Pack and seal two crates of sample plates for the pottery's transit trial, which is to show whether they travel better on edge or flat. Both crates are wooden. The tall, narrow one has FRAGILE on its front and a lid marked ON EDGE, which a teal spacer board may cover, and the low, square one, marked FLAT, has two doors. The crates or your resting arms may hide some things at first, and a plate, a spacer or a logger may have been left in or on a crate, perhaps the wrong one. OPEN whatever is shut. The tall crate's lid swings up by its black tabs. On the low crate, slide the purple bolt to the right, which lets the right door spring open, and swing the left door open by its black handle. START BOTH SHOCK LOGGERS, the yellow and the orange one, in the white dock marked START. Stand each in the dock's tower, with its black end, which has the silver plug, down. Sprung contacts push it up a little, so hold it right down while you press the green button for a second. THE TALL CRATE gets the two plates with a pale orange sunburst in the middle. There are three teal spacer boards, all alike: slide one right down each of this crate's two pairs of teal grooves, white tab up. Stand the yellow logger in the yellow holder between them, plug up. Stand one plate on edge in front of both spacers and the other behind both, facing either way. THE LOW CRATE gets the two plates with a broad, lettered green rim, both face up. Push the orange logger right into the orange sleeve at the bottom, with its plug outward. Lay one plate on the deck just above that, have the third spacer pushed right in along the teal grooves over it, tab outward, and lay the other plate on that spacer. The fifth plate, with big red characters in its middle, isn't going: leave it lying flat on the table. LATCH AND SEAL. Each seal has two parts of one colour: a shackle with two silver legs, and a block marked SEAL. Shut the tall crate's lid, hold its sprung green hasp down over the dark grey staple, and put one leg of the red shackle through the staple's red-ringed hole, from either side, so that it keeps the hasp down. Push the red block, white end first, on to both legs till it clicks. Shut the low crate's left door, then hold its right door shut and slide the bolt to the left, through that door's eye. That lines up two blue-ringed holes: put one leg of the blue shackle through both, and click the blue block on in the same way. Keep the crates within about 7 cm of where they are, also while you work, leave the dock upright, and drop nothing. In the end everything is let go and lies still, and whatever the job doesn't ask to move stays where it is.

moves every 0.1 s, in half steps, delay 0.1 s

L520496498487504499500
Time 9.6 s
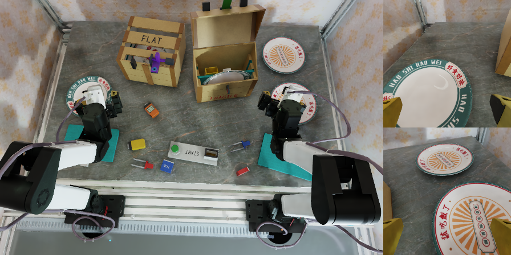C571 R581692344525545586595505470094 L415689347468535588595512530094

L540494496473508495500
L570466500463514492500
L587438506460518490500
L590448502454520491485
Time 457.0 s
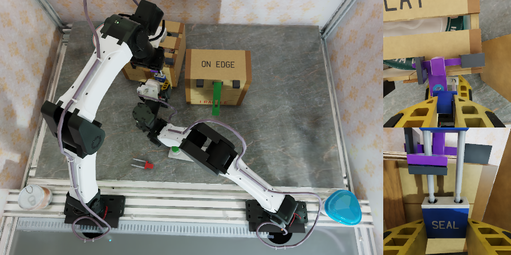C571 R472690362527499596596493473037 L471666363508595530597500474015

R498496499
R498496499
R498496499
R498496499
R498496499
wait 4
R499488502501500503490 L500502500
R500482504 L500504500
R499482506
R497482505 L500504500
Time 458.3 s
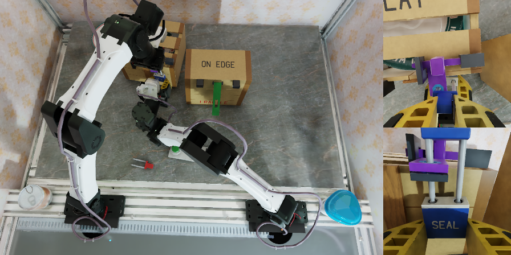C571 R472689362527499596596493473037 L471666363508595530597500474015

R497484505500502504490 L498504499
R496480507 L500504500
R496480507501500505490 L500504500
R496480507503500507490 L498504499
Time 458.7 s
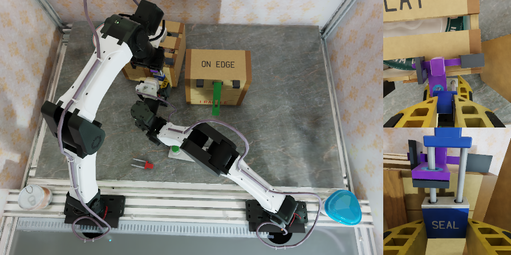C571 R472688362527500596596492474037 L471666363508595530597500474015

R496480507503500507490 L498504499
R497480505503500507490 L498504499
R496480502503500507490
R495484497503500507490
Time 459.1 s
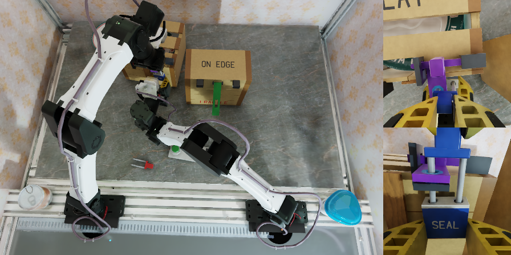C571 R472688362527500596596492473037 L471667363508595529597500474015

R495486497503500507490
R497486498503500507490
R498484499503500507490
R498486499504500505490
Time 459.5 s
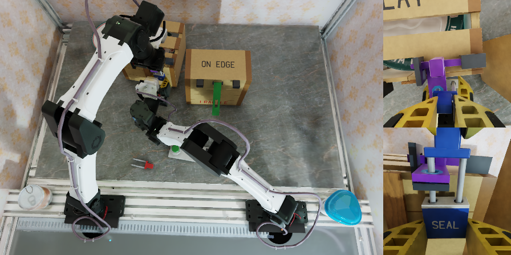C571 R472688362527500596596492473037 L471667363508595529597500474015

R498484499504500505490
R500484500504500505490
R499484502504500505490
R497486501504500505490
R498486499504500505490
R499486502504500505490
R499486502
R499488502
R498490499
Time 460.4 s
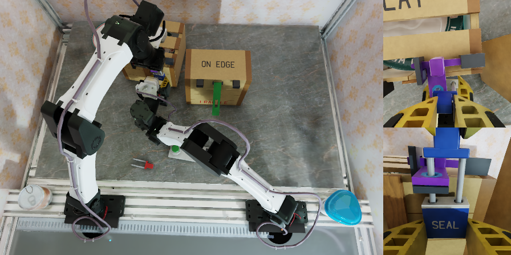C571 R472687362526500596596493474037 L471666363508595530597500474015

R499492502
R499494502
R499494502
R500494500
R500494500
R500494500
R500500500 L501502498
R502506501 L501500498
R502512501500500500490 L503498499
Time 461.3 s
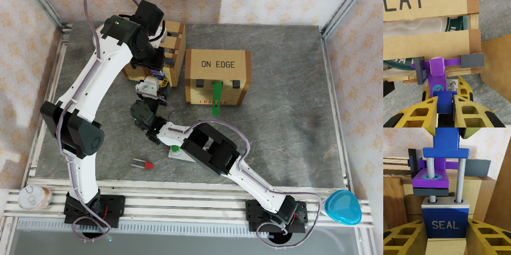C571 R472687363526499596596494474037 L471666363508595530597500474015

R502516501 L504498498
R502516501
R500516500
R500518500
R500516500
R500516500
R500516500
R500516500
R500516500
R502522501 L500498500
R503528502 L497498501
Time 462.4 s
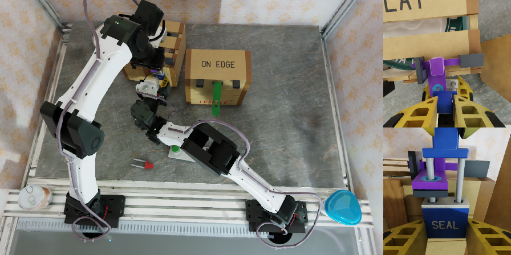C571 R472686363526499596596495474037 L471665363508595530597500474015

R503530502500500500490 L496498502500498500490
R502532501 L496500502
R503532502 L496500502
R503534502 L496502502
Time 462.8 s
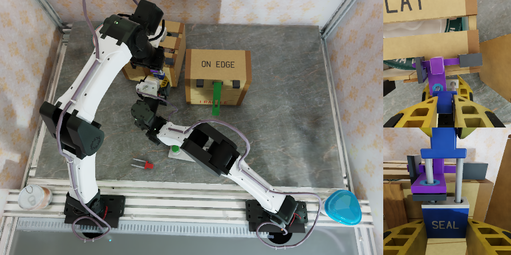C571 R472686362526498596596497474037 L471665363508595531597500474015

R503536502 L496502502
R503536502 L496502502
R504534500 L496504502
R504534500494502494490 L496504502
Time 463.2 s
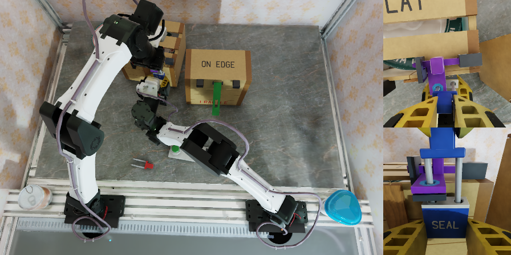C571 R472686363526497596596499474037 L471665363508595531597500474015

R504534500493502491490 L496504502
R504532500493502491490 L496502502
R503532499492500490490 L497502501
R503530499492500490490
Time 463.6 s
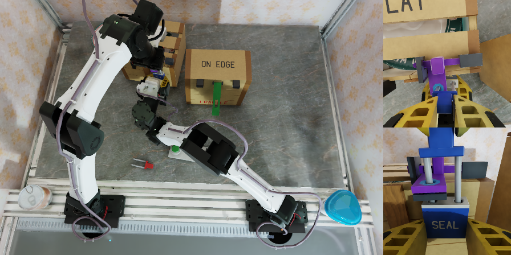C571 R472686363526497596597500474037 L471665363508595531597500474015

R503530499492500490490
R503528499493500489490
R503528499493500489490
R504526500493500489490
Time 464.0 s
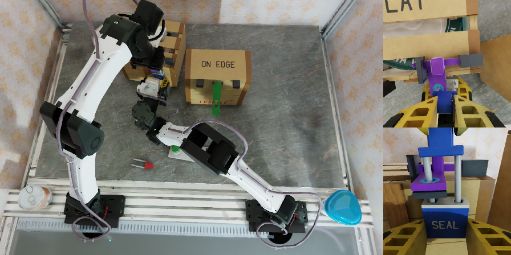C571 R471686363526497597597501474037 L471665363508595530597500474015

R503520499495500490490
R503520499495500490490 L497496501
R503518499493500491490 L497496501
R503516499495500492490 L497496501
R503516499495500492490 L497496501
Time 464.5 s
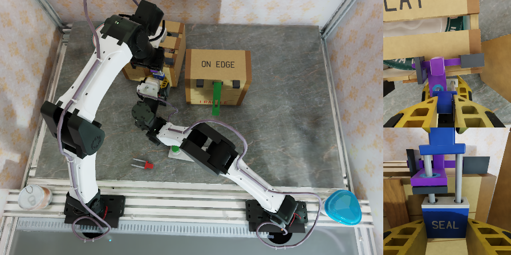C571 R472688363526498597597498474037 L471666363508595530597500474015

R503504499 L497496501
R500482500504500505490 L499496502
R496464502507500511490 L499496502
R496462502507500511490 L497496501
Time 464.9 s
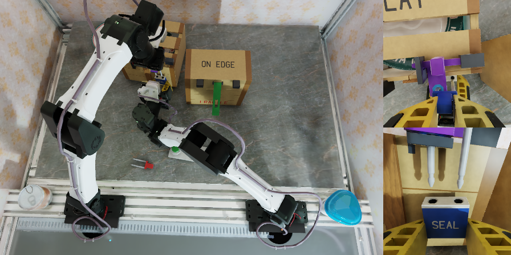C571 R472694362526501597596490474037 L471666363508595530597500474015

R496462502507500511490 L499496502
R495470501509498512490 L500496500
R495476501509498512490 L500496500
R495484501509496512490
R496492500508496510490
R497494501505496508490
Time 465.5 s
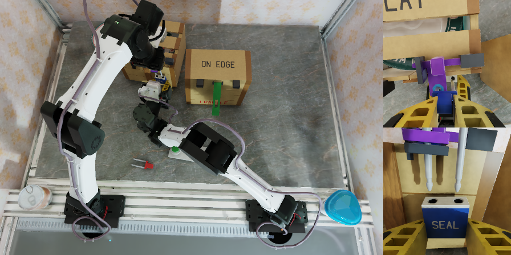C571 R472693362526500597596493474037 L471666363508595530597500474015

R497498501504496505490
hold
hold
R497502501
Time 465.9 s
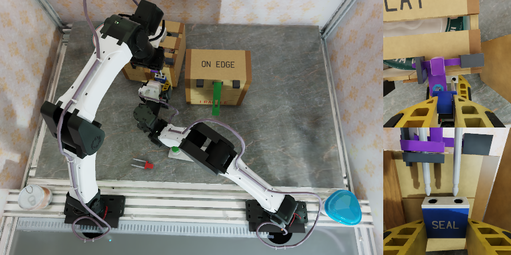C571 R473692362526499597596496474037 L471665363508595530597500475015

R496504500
R497504501
R497506501
R497506501
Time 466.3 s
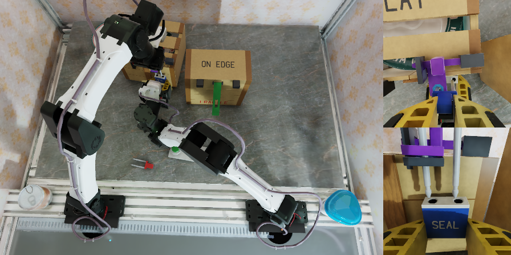C571 R472692362525498597597497475037 L471665363508595530597500475015

R500506500
R500506500
R500506500
R500504500
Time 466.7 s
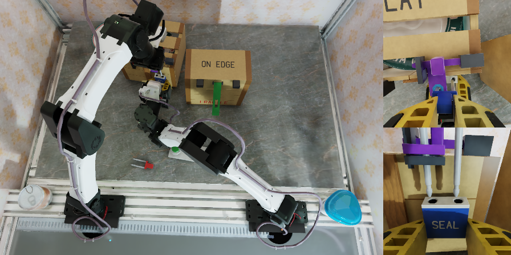C571 R472692362524498597597497476037 L471665363508595530597500475015

R500504500
R500504500
R500504500
R500504500
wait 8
R497496501 L503500499
R496492500501500503490 L507502497
R496492500 L507502497
R496492500 L507502497
R496492500 L507502497
R496492500 L507502497
R496492500 L507502497
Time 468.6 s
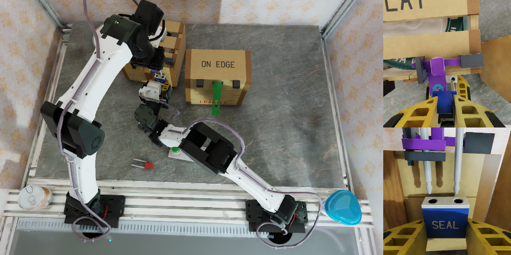C571 R472692362524498597597497476037 L471665363508595530597500475015

R496492500 L507502497
R496492500 L507502497
R496492500 L505502499
R496494500 L504502498
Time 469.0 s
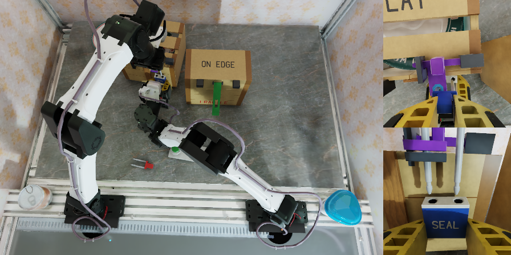C571 R472692363524498597597497476037 L471665363507595531597501475015

R498496499 L504502498
R498496499 L504502498
L504502498
L504502498
L504502498
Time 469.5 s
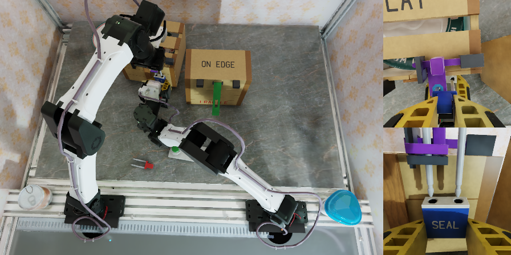C571 R472692363524498597597497476037 L471666363507595531597501475015

L504500498
L504500498
L504498498
L504498498
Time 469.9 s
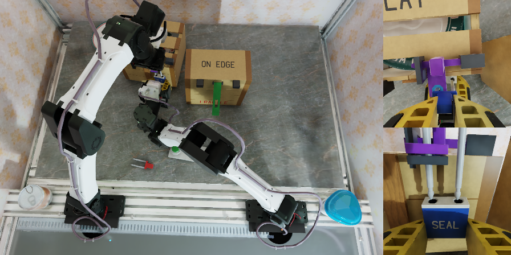C571 R472692363524498597597497476037 L471666363507595531597501475015

L504498498
L504498498
L504498498
L504498498
L504498498
L504498498
L504498498
R498492499
R498484499503500502490
R498478499
R498472499
R498472499
R499474502
R499474502
R499474502
R498474499
R500474500
R500476500
R500476500504500505490
R500476500504500505490
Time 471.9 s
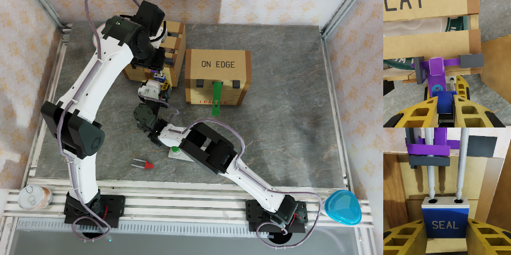C571 R472692363524498597597496476037 L471666363507595531597501475015

R500478500503500507490
R500482500504500505490
R500492500
hold
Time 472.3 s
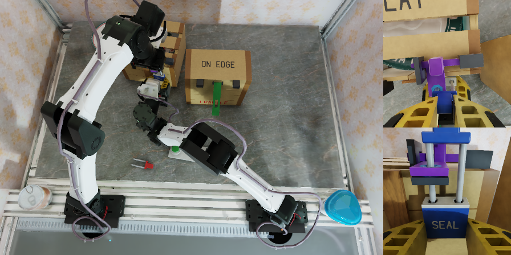C571 R472689363524497597597498476037 L471666363507595531597501475015

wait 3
R500504500
R500504500
R500504500
R500504500
R500504500
R500504500
R500504500
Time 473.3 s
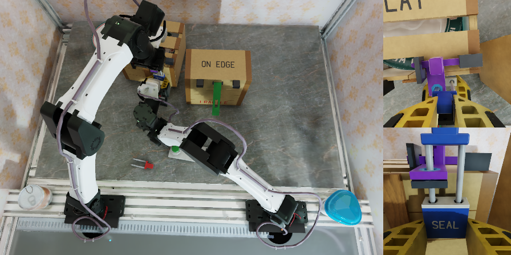C571 R472688363524497597597499475037 L471665363508595531597500475015

R500504500
R500504500
R500498500 L500506500
R498494499 L500512500
R498494499 L500512500
R498494499 L499518502
R500494500 L500520500
R500494500 L500514500
R500494500 L500510500
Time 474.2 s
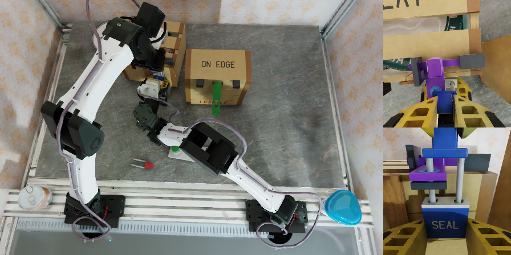C571 R472688363525497597597499475037 L471667363508595531597500475015

R500494500 L500510500
R500496500 L500510500
R500496500 L500510500
R500496500 L500510500
R500496500 L500508500
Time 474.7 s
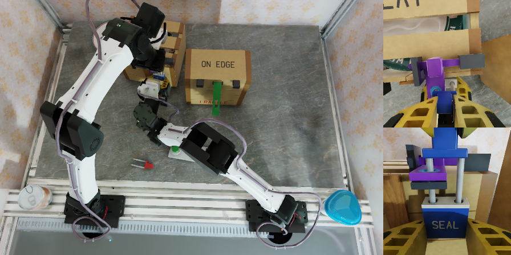C571 R472688363525497597597499475037 L471667363508595531597500475015

R500494500 L500508500
R500494500 L499506502
R500492500 L499506502
R500492500 L500506500
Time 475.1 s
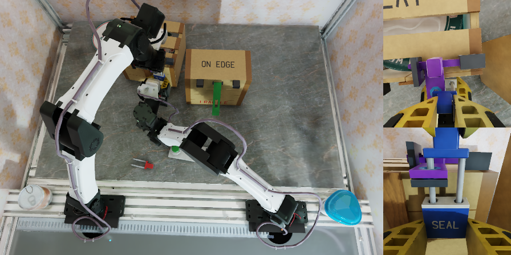C571 R472688363525497597597498475037 L471667363508595531597500475015

R500492500 L500506500
R500492500 L500504500
R500492500 L500504500
R500492500
R500492500
R500492500
R500492500
R500492500
R500494500
R500492500
R501488498 L500510500
R499482497 L500516500
R499482497 L500516500
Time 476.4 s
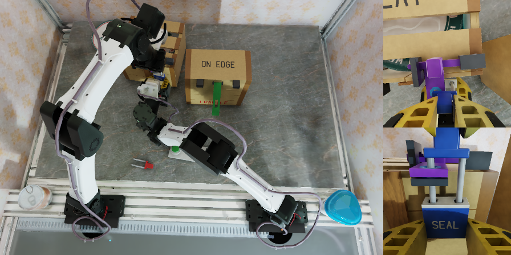C571 R472689363525498597597497475037 L471668363508595531597500475015

R499474497 L499518502
R498464499503500507490 L499522502
R498464499503500507490 L499520502
R497454498505500508490 L502516501
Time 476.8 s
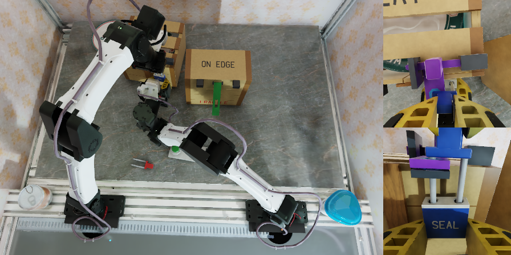C571 R472690363525499597597494475037 L471669363508595531597500475015

R497446498505498510490 L500516500
R497446498507498511490 L500514500
R497448498509498512490 L499516502
R497448498510500515490 L499516502
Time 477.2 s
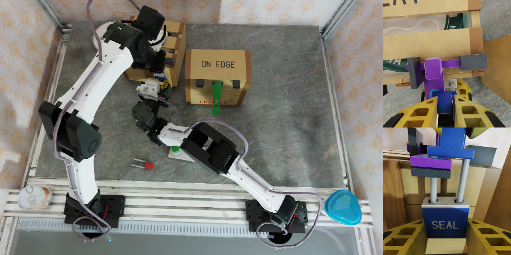C571 R472690363525500597596491475037 L471669363509594532597500475015

R497448498510500515490 L499518502
R497450498510498515490 L500518500
R496450500510498515490 L500518500
R496450500510498515490 L500518500
R496456500508500514490 L499522502
R496462500509500512490 L499528502493502503490
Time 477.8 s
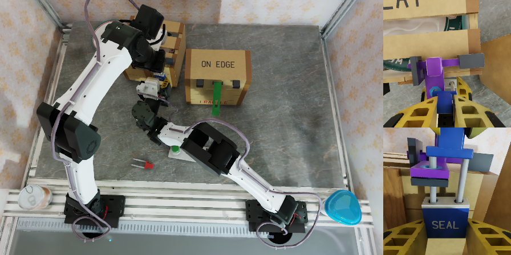C571 R472688363525500597596492475037 L471667363509594533597499475015

R496470500507500511490 L500534504493502503490
R496472500507500509490 L501536503492502505490
R496474500507500509490 L501536503492502505490
R504504500501502503490 L501510498496500502490
R511534502496504495490 L500484493499500497490
R517562506491506488490 L498460487503500495490
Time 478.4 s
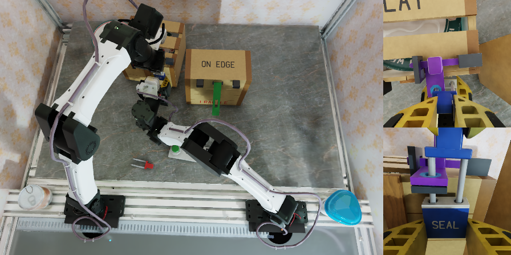C571 R472687363525499597597493475037 L471666363510594534597499475015

R516564505489504487490 L497462489
R516568505488504486514 L499468490
R516574505485504482514 L498474492
R516578505485504482513 L498478492
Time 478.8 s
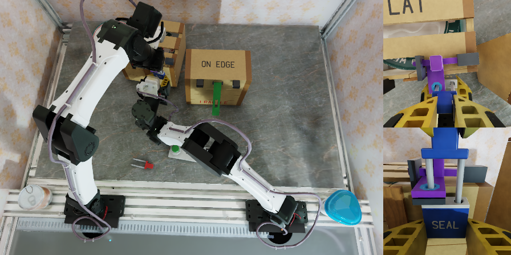C571 R472683363525497597597499475043 L471664362510593535597499475015

R514604504480504472500 L498478492
R516638505475504464500 L500478493
R512656503470504456500 L498478492
R512656503470504456500 L498480492
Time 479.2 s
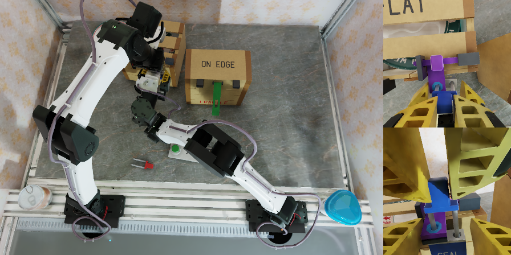C571 R472674362525494597596509475050 L471664362510593535597499475015

R511654502469502458500 L499482495
R510648503471502459500 L500484496
R506610483477502465500 L499484497
R500564461483504474500 L499484497
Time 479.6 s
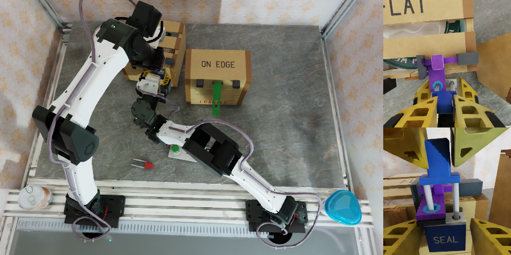C571 R472682362526497597597503474050 L471663362510593535597499475015

R490508443492502486500 L501484498
R484482453497502493500 L499486497
R487486432489498496500 L502504501
R492484420482494499500 L504522505
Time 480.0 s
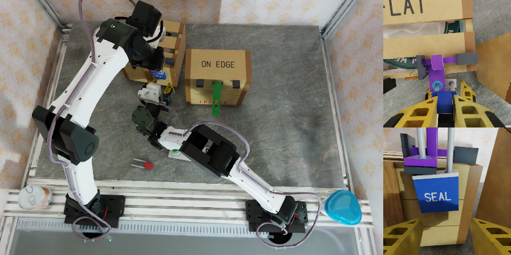C571 R473690357528500596596493472050 L471663362511593535597498475015

R517480414472494500500 L504522505503500499518
R533474417467494501500 L503524502503500499518
R542482430466496498500 L502522504502500501515
R554496430460496497500 L497504493499500502500
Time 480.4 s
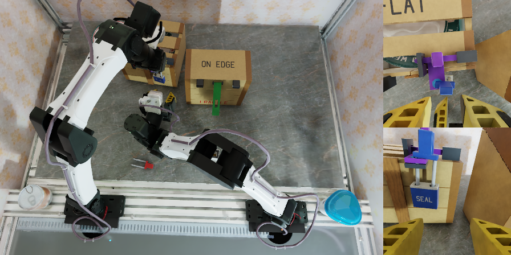C571 R476686346526511596597492475050 L471662361511593535597498475031

R557514425453494493500 L492486486497500505500
R552522429455492489500 L490480482495500504500
R556518422451492492500 L492484474498510508500
R561514418447492491500 L493504465495520513500
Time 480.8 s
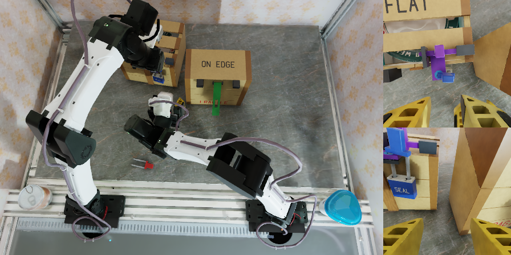C571 R484685339525527593597490477050 L470657359511593535597498475031

R553510427456492492500 L495522469495522513500
R559506428450492493500 L503544464494534517500
R569508427446492493500 L509564459497546521500
R578510421439490493500 L510574448496554523500
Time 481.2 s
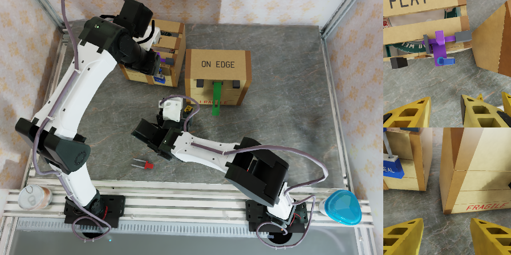C571 R491685331522545586597487482050 L468655352510594532594501466031

R580506417438488495500 L511572446498556522500
R584508418437488492506 L509566450501554522500
R585510416434486489506 L506566452500554523500
R585514413434484489500 L501568452501554526507
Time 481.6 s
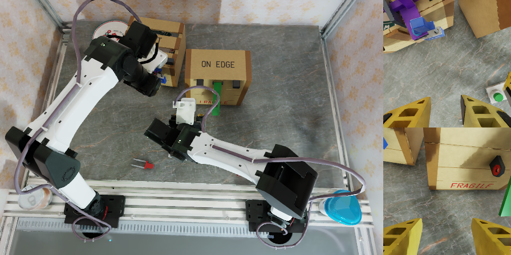C571 R501684322517566573598486490054 L467663339508597525583507444032

R586514412433482488500 L499570451501554526507
R589514411434482489500 L497572447498554527506
R586512412434480489500 L497572447499554525500
R584514411433480490505 L497572447499554525505
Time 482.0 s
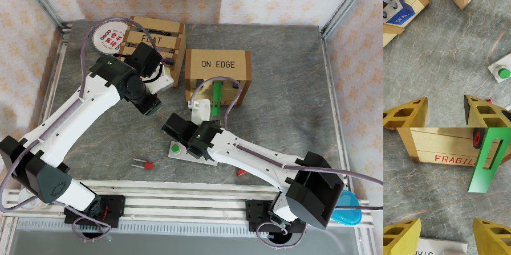C571 R512685315514583554599485499056 L467669328505598519566511425039

R581512408433478490505 L495574443499556525500
R579512407433478490500 L496572444497556524500
R576512405434478493500 L495572443497554524500
R573512406434478493500 L495570443497554524500
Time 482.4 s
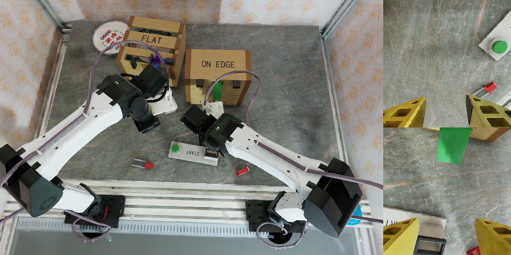C571 R522686308511594533599485508060 L467676316500599515543513411043

R571510405433478495500 L492572439496554526500
R567514405431476494500 L491572437494554525500
R566518402429478494500 L490572436494554525500
R561520402427478493500 L488572434494552525500
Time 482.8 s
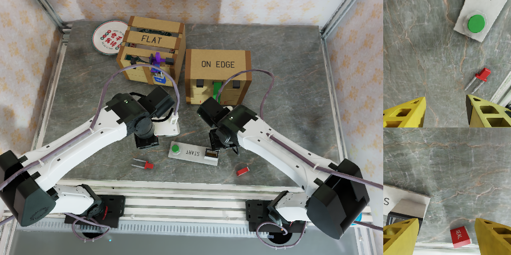C571 R531689301511599510598488517060 L467682304496599511518512402043

R560524401425478492500 L488572434494552525500
R552524403428478492500 L488570439496550523500
R544520403432480492500 L485564447497544521500
R536508409440484494500 L484558457498538520500
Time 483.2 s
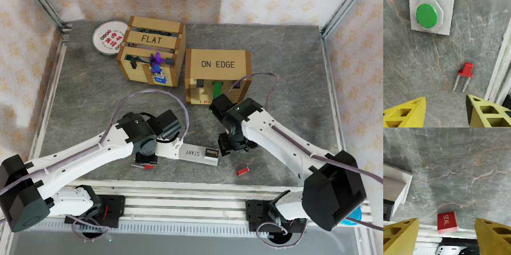C571 R539694294513598484596492527060 L467690291490599509491508401043

R533504415445486495500 L484550469497530517500
R531504418448490494500 L484546476498524515500
R529502421449492492500 L484544481499520513500
R526498425453492493500 L484542481501518514500
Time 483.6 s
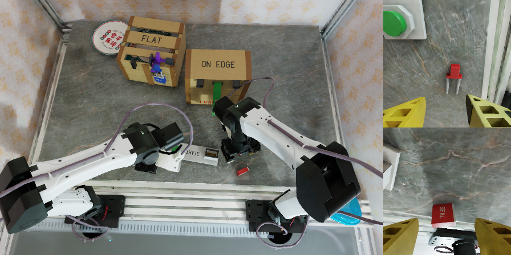C571 R541696290515595473594495532060 L467692287488599508481506402043

R522492432459494494500 L482540487501516514500
R516490442465494496500 L483538490499510513500
R511490451469496498500 L482538491497506512500
R507492457471496499500 L482540491496504511500
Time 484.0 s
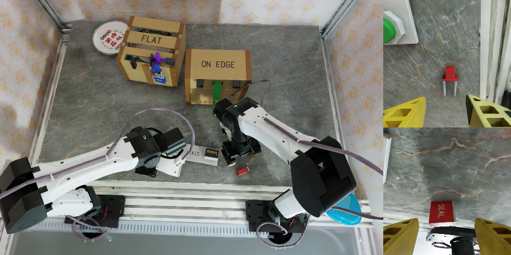C571 R542698288516593468594497535060 L467693285487599508477505403043

R503492460474496501500 L481542489496502511500
R504488463475496499500 L480542490496502511500
R504486463478496498500 L480540490496502511500
R506486464478498498500 L483538490496504511500
